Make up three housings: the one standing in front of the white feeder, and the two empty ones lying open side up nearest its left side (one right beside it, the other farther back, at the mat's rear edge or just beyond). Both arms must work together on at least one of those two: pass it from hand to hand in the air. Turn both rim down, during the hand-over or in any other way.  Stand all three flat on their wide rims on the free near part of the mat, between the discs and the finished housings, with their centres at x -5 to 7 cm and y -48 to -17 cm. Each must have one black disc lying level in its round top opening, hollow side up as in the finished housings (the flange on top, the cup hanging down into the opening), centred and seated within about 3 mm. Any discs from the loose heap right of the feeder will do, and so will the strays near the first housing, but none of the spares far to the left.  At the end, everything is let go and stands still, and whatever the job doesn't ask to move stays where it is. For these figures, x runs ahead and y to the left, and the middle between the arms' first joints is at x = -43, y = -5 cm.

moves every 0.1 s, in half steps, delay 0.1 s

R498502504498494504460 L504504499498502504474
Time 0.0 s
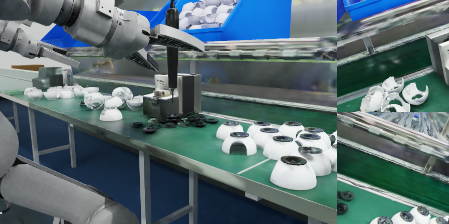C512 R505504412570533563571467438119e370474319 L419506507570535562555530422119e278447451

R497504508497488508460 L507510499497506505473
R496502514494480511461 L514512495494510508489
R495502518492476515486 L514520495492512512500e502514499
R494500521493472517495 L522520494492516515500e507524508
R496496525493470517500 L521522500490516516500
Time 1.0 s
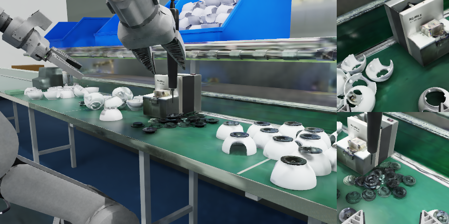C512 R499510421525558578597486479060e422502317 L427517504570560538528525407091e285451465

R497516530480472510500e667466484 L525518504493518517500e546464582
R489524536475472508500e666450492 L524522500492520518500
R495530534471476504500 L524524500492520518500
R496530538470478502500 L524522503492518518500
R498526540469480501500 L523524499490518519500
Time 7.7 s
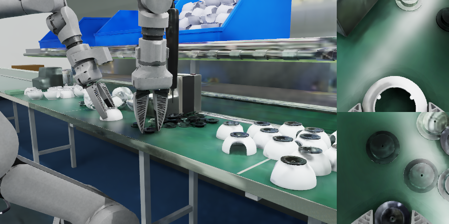C512 R486554452494598516594500534038e508439368 L450553498541591491478500403067e338450511

hold
hold
R500480500 L497482500
R500460500 L497464500
R505428496 L502436499
R510406496 L506416495
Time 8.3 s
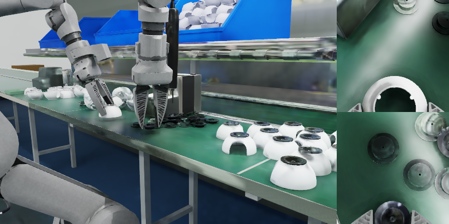C512 R486549451494599516594500534038e508436368 L449548497541591490478499403067e338449511

R537426491 L524436476
R558454484 L541466456e552510513
R561470478 L546478446e559504515
R564488476e500474470 L552478457
R570498476e499480472 L554484455
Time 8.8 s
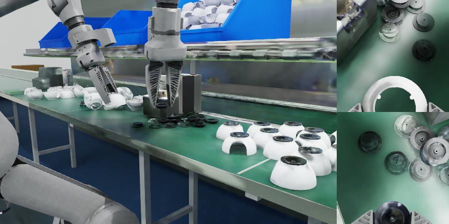C512 R496536447494599516594500535038e509428361 L456538489541591490478500402067e346448513

R573494486 L550492445e569500509
R543496491 L535490470e543482507
R542500487 L541482474
R558502481 L546488462
R569502479 L552490447
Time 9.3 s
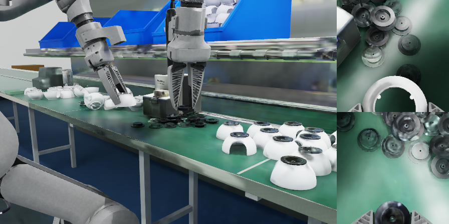C512 R511536443494599516594500535038e508426355 L465538479540591491478500402067e359449514

R558500484 L553490442e572478500
R549500486 L552490438e575468498
R545502487 L557478453
R526500493 L553484448502500499500
R507500499 L545492439
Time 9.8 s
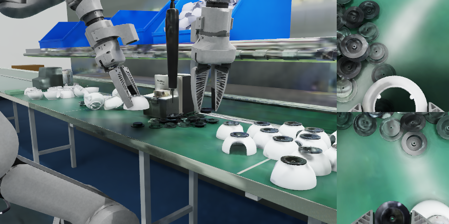C512 R524537438494598516594500535038e508426352 L476538465540591491478500402067e376446513

L544492438e566472484
L542494436e565466483
L549484441
L543488443
L533510447
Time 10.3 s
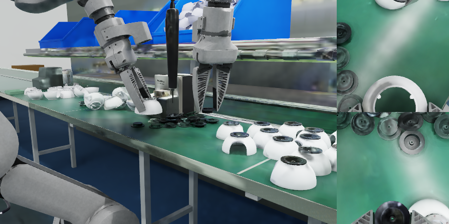C512 R524537438494598516594500534038e508426352 L486538449540591491478500402067e392443509

L527526452e547486475
L516522470e534472484
L517512493
L511522504
L500532497
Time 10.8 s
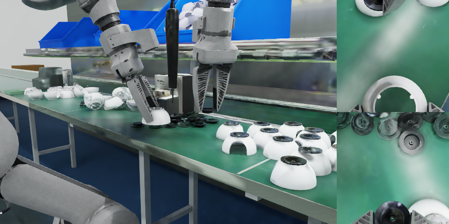C512 R524537438494598517594500534038e508426352 L490544442541591491478500403067e400442504

L499524496e507494496
L499520496e509486498
L508508503
L505508503
L503508500
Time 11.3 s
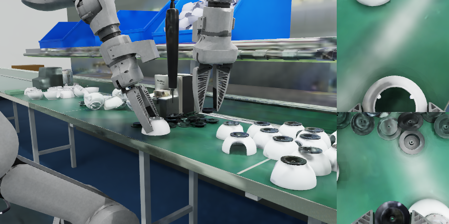C512 R524537438494598516594500534038e508426352 L490550442540591491478500403067e401442503

L500506497
L500506497e507486496
L500508500e507486496
L508502503
L506504500
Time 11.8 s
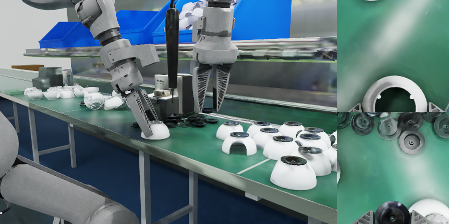C512 R524537438494598516594500534038e508426352 L490552442540591491478500403067e401442503

hold
hold
L500500500500500500514
L500500500500500500514
L500500500500500500509
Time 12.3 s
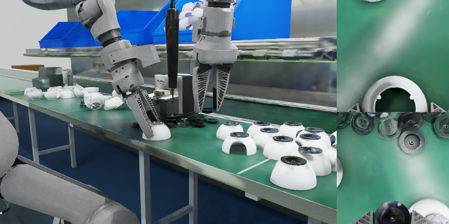C512 R524537438494598516594500534038e508426352 L490553442540591491478500403074e402441503

hold
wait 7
R493498501 L497482500
R486498502 L494464502
R477498501 L489444515500498500495
R476498503 L483434526503496500495
